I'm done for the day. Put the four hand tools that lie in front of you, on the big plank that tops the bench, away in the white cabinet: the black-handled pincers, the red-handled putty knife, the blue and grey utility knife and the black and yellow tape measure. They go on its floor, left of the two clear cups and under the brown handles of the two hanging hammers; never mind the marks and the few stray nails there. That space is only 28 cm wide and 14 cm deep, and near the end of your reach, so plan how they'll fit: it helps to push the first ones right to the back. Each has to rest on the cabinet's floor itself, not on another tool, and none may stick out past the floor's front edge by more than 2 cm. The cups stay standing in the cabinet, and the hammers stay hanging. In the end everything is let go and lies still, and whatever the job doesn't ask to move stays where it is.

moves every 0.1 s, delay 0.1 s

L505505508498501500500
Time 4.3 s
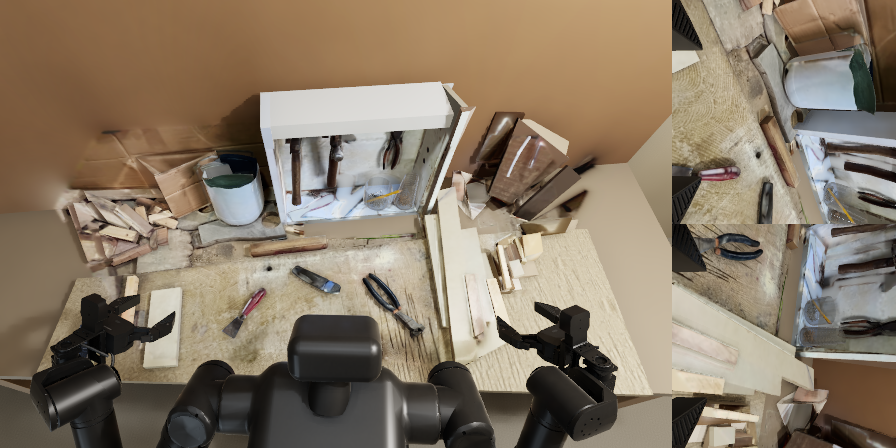C556 R610743346471557577594502534108e590756250 L388747353536559573591497458108e394749245

L510509516496501500500
L521518530492503499500
L529525541490504498500
L536529547488505499500
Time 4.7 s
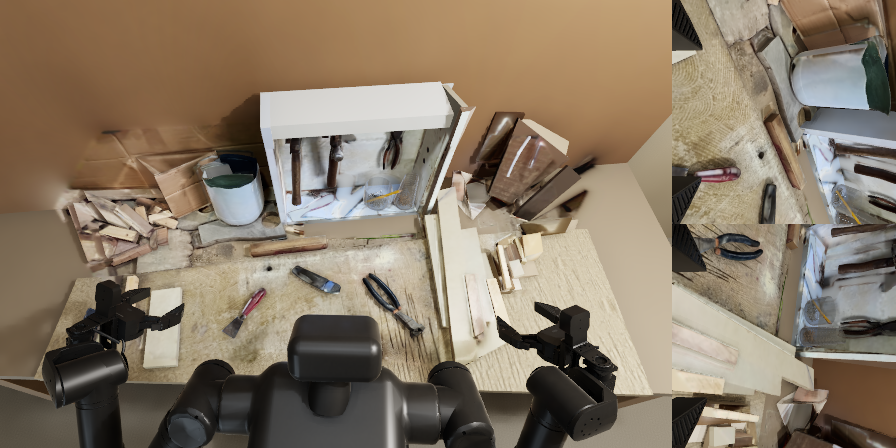C556 R610743346471557577594502534108e590756250 L392753361536565567590493457108e388748253

L537531547486505499500
L533525538488505500500
L527520530491504500500
L524520525490503502500
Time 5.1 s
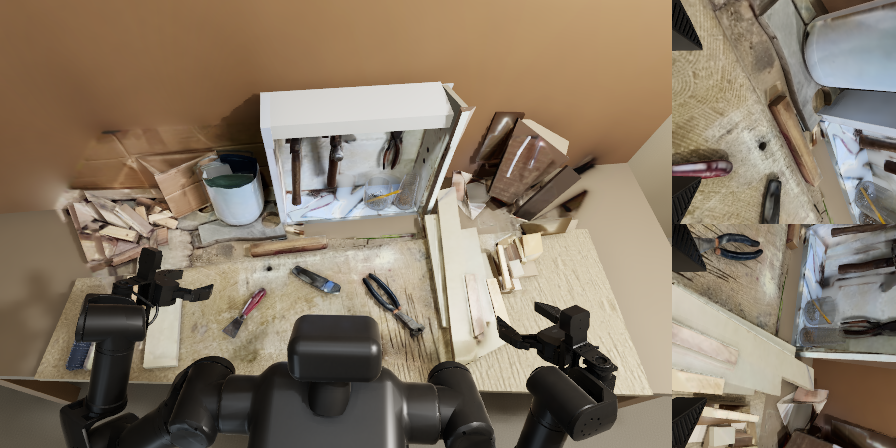C556 R610743346471557577594502534108e590756250 L406764378540575553588485454108e377745276

L523522524489502503500
L524523520488502505491
L526523516487503506491
L524519506488503508481e493468543
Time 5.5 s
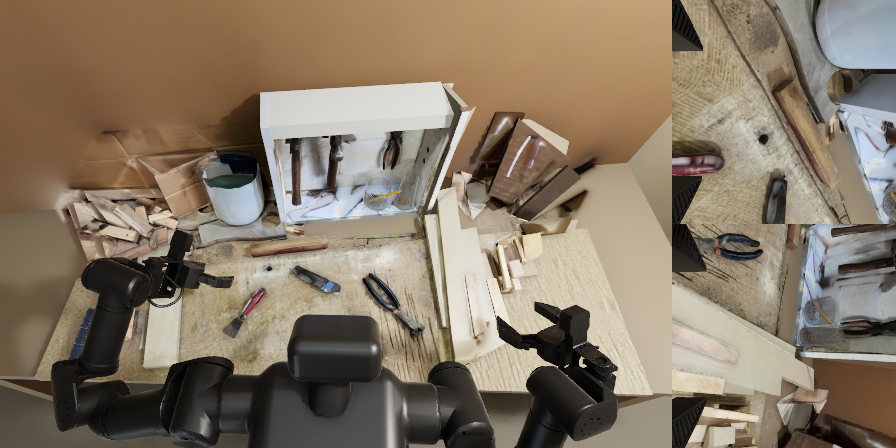C556 R610743346471557577594502534108e590756250 L416772385538583541587483453107e371736290

L522517499489502509485
L518514490490502510481
L517512484491503511487e499473525
L515510480491502512482e499473522
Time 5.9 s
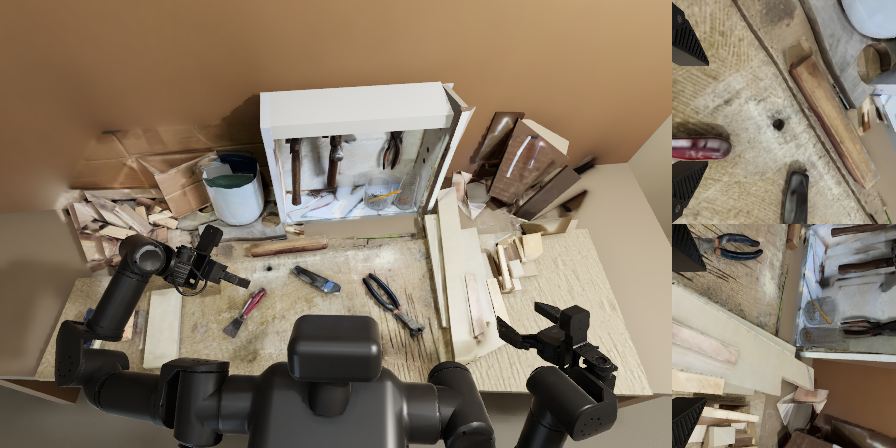C556 R610743346471557577594502534108e590756250 L426780383527593524587487453085e370725307

L514511476491502513487
L514510479492503512484
L514509481492503511489
L511507486494502508489
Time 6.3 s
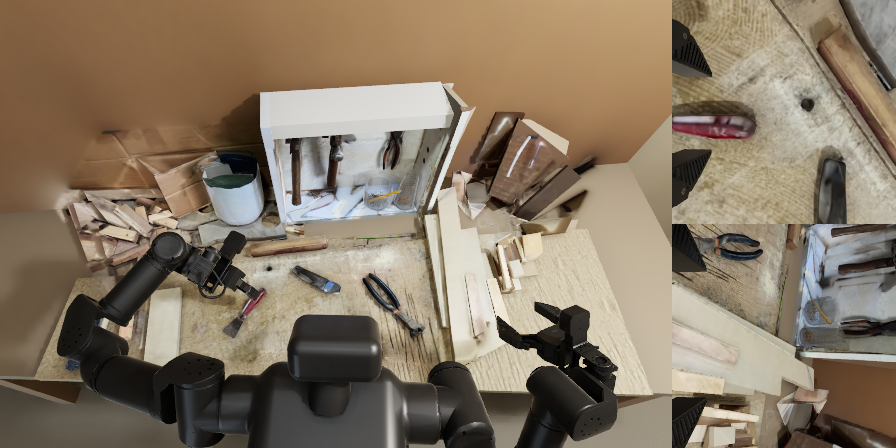C556 R610743346471557577594502534108e590756250 L432783374511599513587497451067e371719315

L508506489496501506493
L504502495498501503500e500491505
L503501497e499492502
L498498501
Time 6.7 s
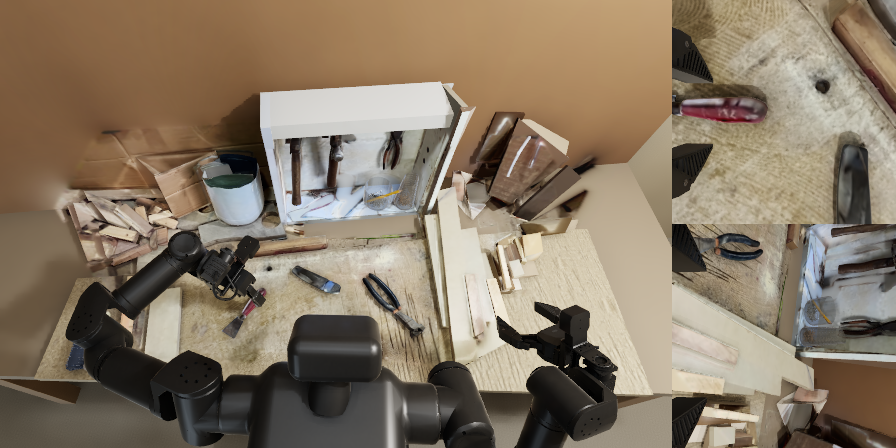C556 R610743346471557577594502534108e590756250 L435785371505600507586500450059e373718319

hold
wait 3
L501511503
L502523505
L503529504
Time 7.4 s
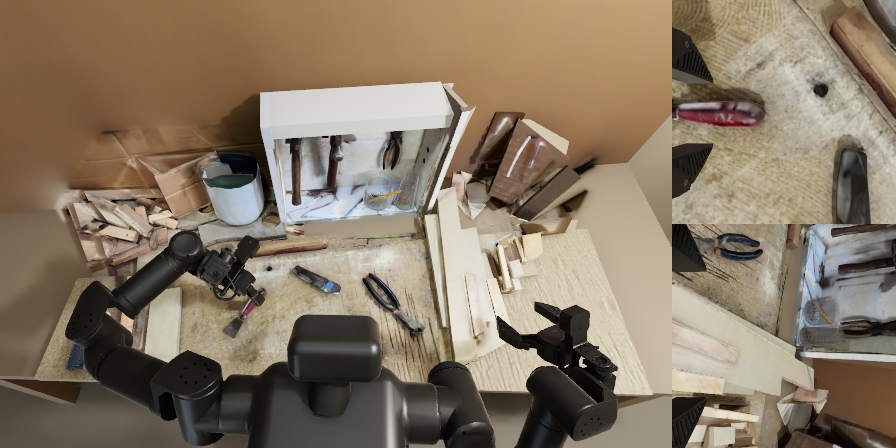C556 R610743346471557577594502534108e590756250 L435788372504600508586501449058e374718320

L503529504
L502524502
L502519500e501503500
L501510501500500499460e499498500
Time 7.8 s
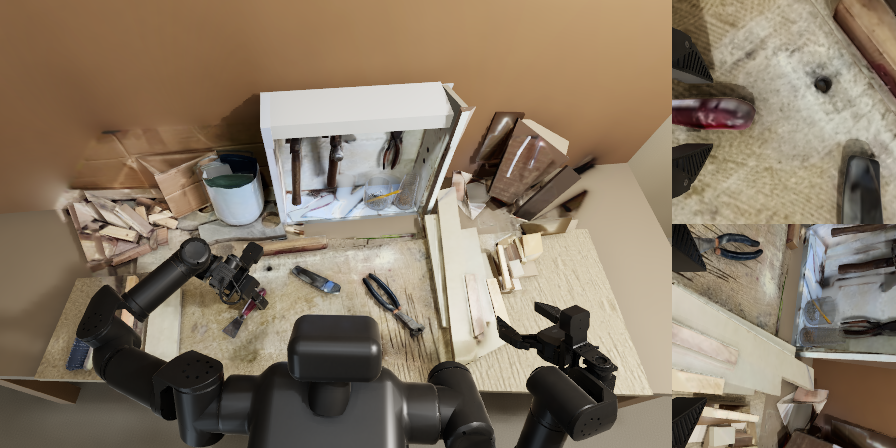C556 R610743346471557577594502534108e590756250 L436798373504600507586500449058e376723320

L500503500500501500460
L500500500500500500460
L500500500500500500468
L500500500500500500469
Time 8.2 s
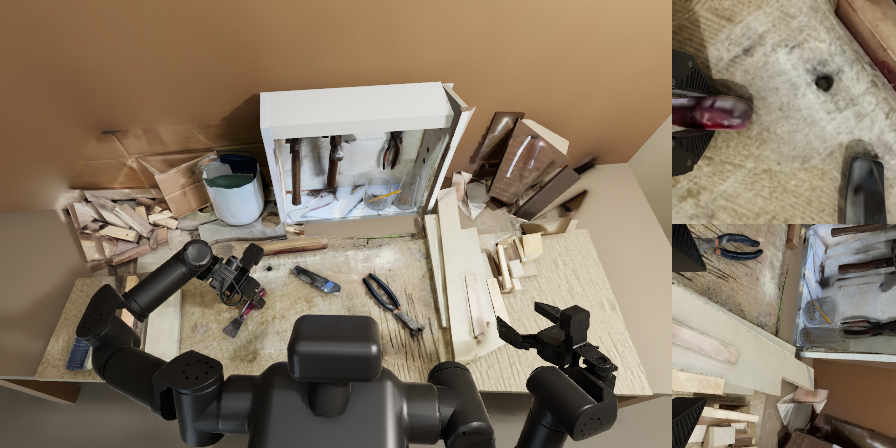C556 R610743346471557577594502534108e590756250 L436800373505600507586500449031e376722321

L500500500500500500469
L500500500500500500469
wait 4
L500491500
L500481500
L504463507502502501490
